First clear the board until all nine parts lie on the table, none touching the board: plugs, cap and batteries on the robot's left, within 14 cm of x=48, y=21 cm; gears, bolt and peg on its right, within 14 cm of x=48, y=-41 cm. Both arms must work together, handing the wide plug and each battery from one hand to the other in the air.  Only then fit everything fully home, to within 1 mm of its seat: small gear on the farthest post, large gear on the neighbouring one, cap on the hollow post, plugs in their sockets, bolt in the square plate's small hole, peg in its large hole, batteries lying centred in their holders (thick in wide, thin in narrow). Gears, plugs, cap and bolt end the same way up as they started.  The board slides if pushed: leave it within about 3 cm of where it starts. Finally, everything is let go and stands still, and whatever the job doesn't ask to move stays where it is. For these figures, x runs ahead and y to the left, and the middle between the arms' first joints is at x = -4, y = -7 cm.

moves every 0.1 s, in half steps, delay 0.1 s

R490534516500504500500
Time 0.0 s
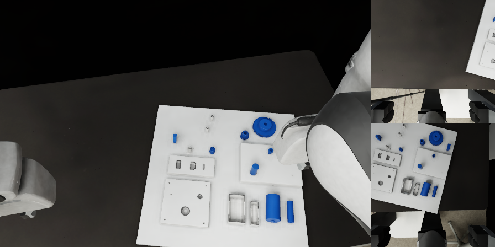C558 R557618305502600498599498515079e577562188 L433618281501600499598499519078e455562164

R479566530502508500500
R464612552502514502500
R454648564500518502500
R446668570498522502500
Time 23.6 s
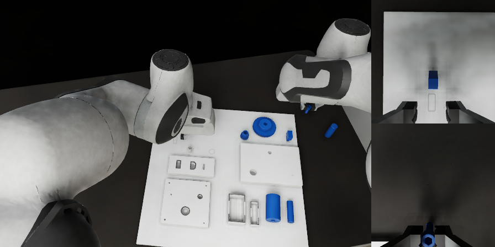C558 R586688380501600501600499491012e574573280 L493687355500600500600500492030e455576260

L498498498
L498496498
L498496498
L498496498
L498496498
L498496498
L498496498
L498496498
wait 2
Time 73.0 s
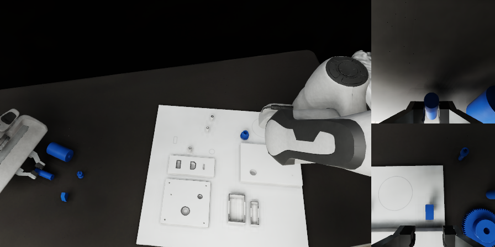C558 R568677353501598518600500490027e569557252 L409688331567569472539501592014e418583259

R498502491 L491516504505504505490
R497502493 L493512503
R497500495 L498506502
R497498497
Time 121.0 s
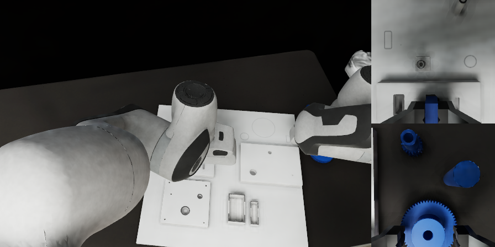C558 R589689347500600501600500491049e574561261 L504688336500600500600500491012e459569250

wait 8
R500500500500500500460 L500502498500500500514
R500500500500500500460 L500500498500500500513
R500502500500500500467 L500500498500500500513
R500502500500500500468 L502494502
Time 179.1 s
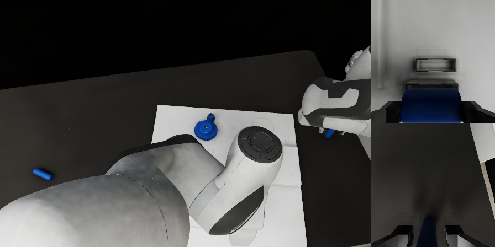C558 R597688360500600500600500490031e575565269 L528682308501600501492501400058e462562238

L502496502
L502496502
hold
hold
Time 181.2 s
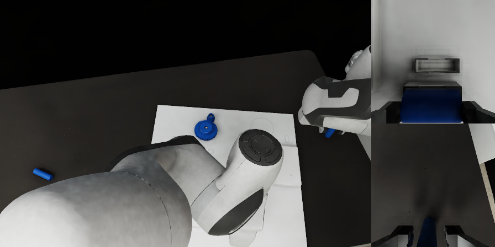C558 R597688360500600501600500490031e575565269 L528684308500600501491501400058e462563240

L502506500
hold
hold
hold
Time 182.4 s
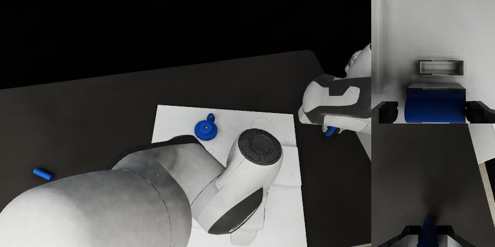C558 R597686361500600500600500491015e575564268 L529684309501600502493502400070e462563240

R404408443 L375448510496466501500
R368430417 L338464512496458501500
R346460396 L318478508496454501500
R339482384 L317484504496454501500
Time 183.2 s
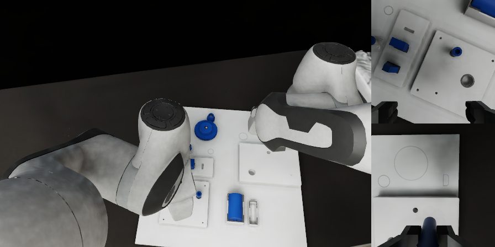C558 R557673342498600496600502492015e568555247 L487678319499600501535501406071e453557230

R354494397509502494490 L337488506501452496500
R356494400509504496490 L339488509501452496500
R355496402509504496490 L341490509501450496500
R357496404511504498490 L345490510501450496500
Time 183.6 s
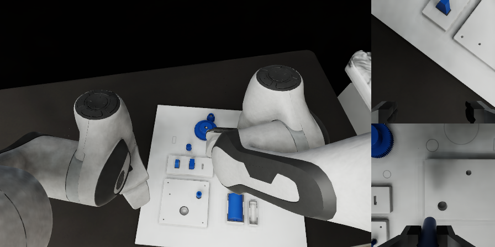C558 R533673328500600496600500493015e565554238 L461677323498600500556501417071e449557229

R364498410510504500490 L348490515501448494500
R371500415510504500490 L349488519501448494500
R389512427508506502490 L353492526501450494500
R403522436508506502490 L357496529499452494500
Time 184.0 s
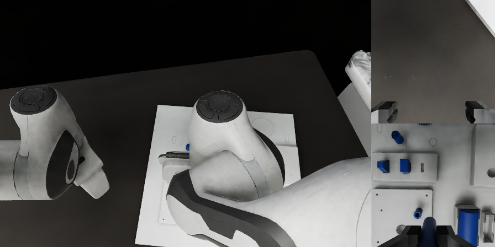C558 R511672315501600497600499494015e562553235 L436677325497600501575503434071e444557229

R432542455506506501490 L375504529499456494500
R455560472506506501490 L392508528497460493500
R478564487506506501490 L424516523497468493500
R493560496506504501490 L449522518496476491500
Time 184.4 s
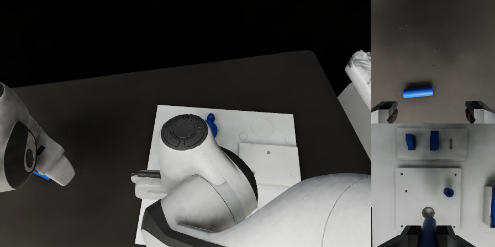C558 R500676307501600498600499493015e559554236 L415677329497600502587504451071e439559233

R498542500506502501490 L477516511496484491500
R500526500506502499490 L494508507497490493500
R502512502508502500490 L503498505499494494500
R502506502508502500490 L505492503499496494500
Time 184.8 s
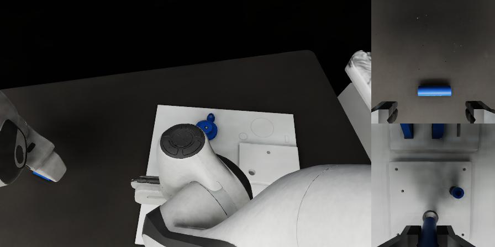C558 R499682307500600497600499492015e557555241 L409680330497600501591503458071e436561237

R502504502508502500490 L506490501499496494500
R502504502508502500490 L506492501499496494500
R502506500506502499490 L506492499499498494500
R502506498 L507494497
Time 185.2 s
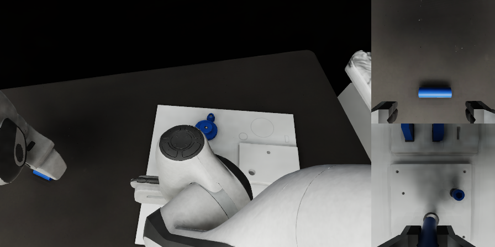C558 R499682308500600499600500491015e557555241 L409680331499600501591502459071e436561237

R503504497 L505494497
L503496497
L501496496
L500496498
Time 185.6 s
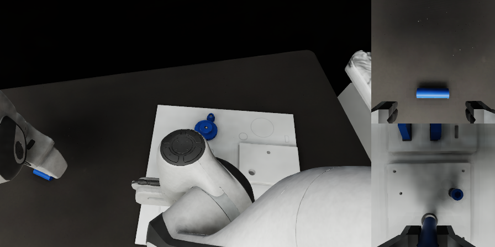C558 R499683307501600501600499491015e557555241 L410680331500600500592500460071e436561237

L498496498
L498496498
hold
hold
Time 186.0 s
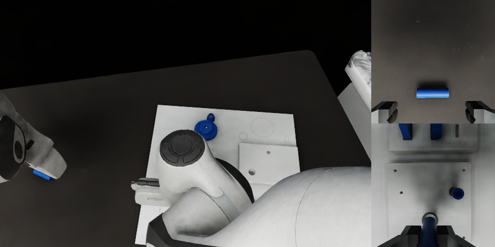C558 R499683307501600501600499491015e557555241 L410680331500600500591500459071e436561237

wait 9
R500502500 L500506498
R500504500 L500510498
R500504500 L500512498
R500506500 L500516500
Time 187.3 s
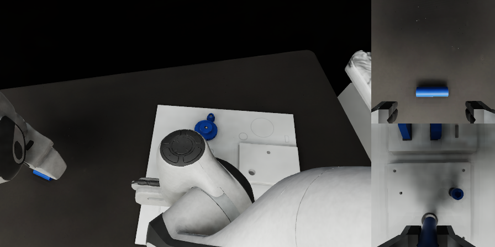C558 R499683307501600501600499491015e557555241 L410680330501600500591499459071e436561237

R500506500 L500518502
R500508500 L499522506
R500508500 L498524508
R500508500 L498526510
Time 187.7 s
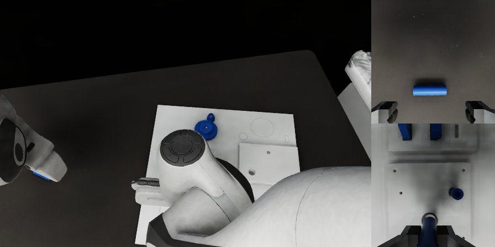C558 R499683307501600501600499491015e557555241 L411681329501600499591499459071e436561237

R500508500 L497528512
R500510500 L496528511
R500510500 L496528511
R500508500 L496526511
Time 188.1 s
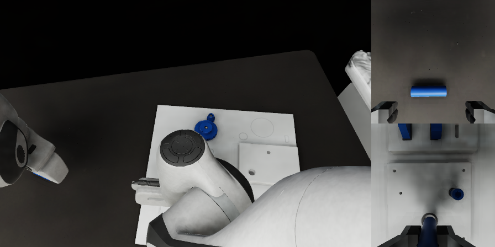C558 R499683307501600501600499491015e557555241 L411683329501600499591498459071e435562238

R500506500 L495526513
L495526513
R500502500 L495524513
R500502502 L496524511
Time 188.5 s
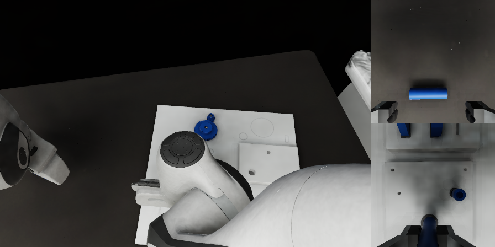C558 R499684307501600500600499491015e556555242 L411685329501600499591498459071e435562239

R498502502500494500490 L496524511
R498502502500488500490 L496524511
R497502503500500500490 L496522511
R497502505500514502490 L495522513
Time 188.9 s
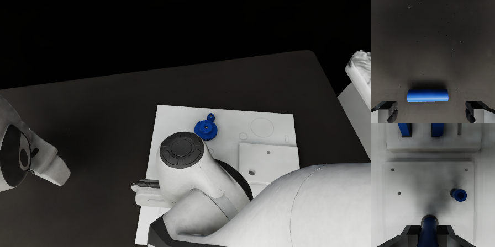C558 R499685307501600501600499492015e556555242 L411686329502600499591498459071e435563240

R497500505500502502490 L495522513
R495500505500486502490 L496520511
R497500505500496502490 L496520511
R497500503500510502490 L496520511
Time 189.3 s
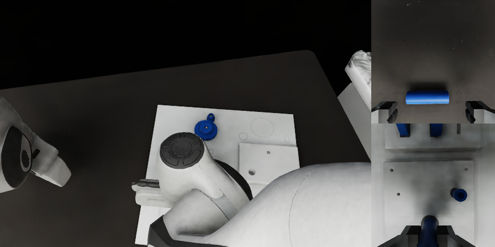C558 R499685307501600501600499491015e556556243 L411687329502600499591498459071e434563241

R500502502500506502490 L496520511
R500502500500498502490 L496520511
L496518511
L494516511
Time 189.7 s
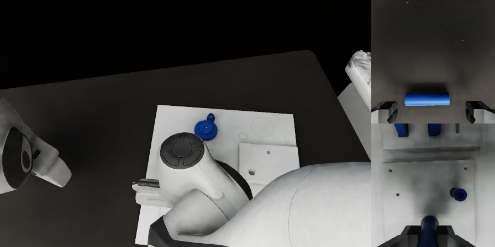C558 R499685307501600501599500489015e556556243 L411688329502600499591498459071e434564241

L494514511
L494512511
L494512509
L496510507
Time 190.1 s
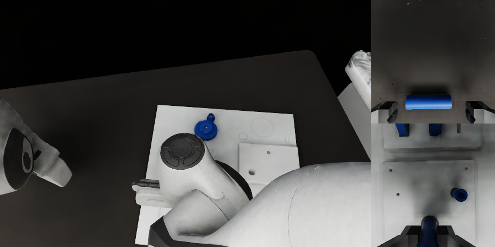C558 R499685307500600501600500490015e556556243 L411689330501600500591499459071e434564242

L497506505
L495500503
L495498503
L497496503
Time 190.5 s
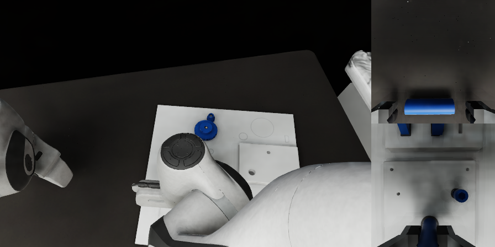C558 R499685307500600501600500492015e556556243 L411690330501600501591499459071e434565243

L497496503
L500496502
hold
hold
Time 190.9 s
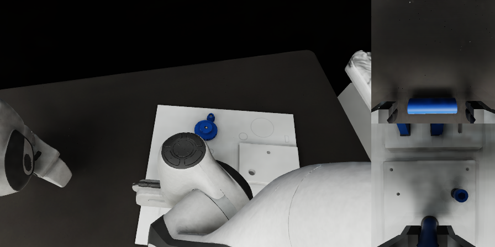C558 R499685307500600501600500491015e556556243 L410690330501600501591500459071e433565243

hold
hold
R500502500
R500504500
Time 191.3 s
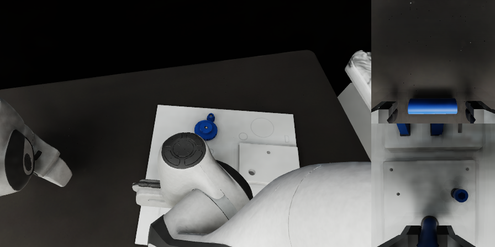C558 R499685307500600500600500491015e556556243 L410690330500600501591500459071e434565243

R500508500
R500510500
R500508500
R500506500
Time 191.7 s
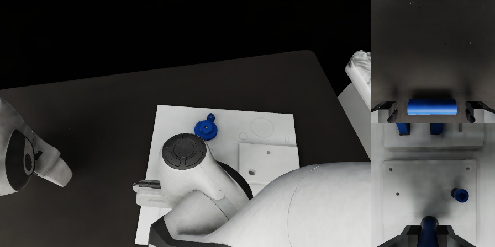C558 R499686307500600501600501491015e556556243 L410690331500600501591500459071e434565243

R500504500
hold
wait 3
R500500500500500498517 L500498500498500500460
R500498500500500498517 L500498500500500500460
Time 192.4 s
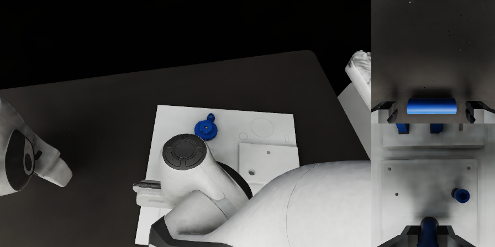C558 R499686307499600501600501491015e556556244 L410690330500600500591500459063e434565243

R500498500500500498516 L500498502500500500460
L500500500500500500460
R500470500 L500476500500502500460
R500444500 L502454500500504500460
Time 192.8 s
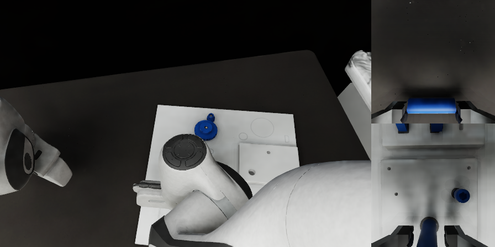C558 R499686307499600500600501491031e556556243 L410690330500600500591500459049e434564242

R507420504 L519416496500516500490
R518402502 L537386491502526500490
R563406511498494498500 L586390480502538500490
R606418523498490500500 L627406470502546500490
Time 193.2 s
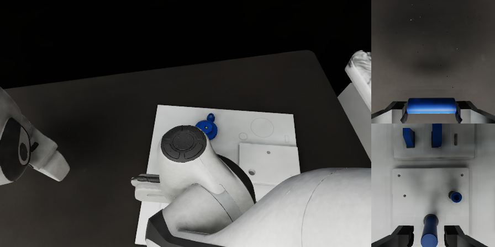C558 R500679309500600502600500491031e558554238 L412680331500600500589500454049e437561237

R648438534496490499500 L663446457500550498490
R671452534496488499500 L677478446500550498490
R678460530496488499500 L680498442500550498490
R674464527496486501500 L676506443500550498490
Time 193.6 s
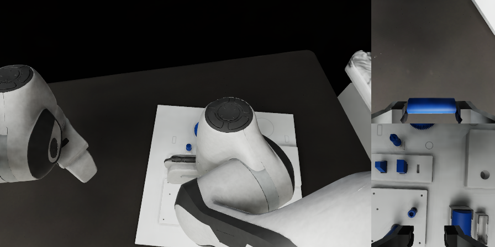C558 R519671317500600502600500496031e565553231 L436670328499600500577500436049e444557228

R670464526496486501500 L671506446503550497490
R670462526498484500500 L668504450503550497490
R670462528498484498500 L668502452503550495490
R668464530497484497500 L669502454503550495490
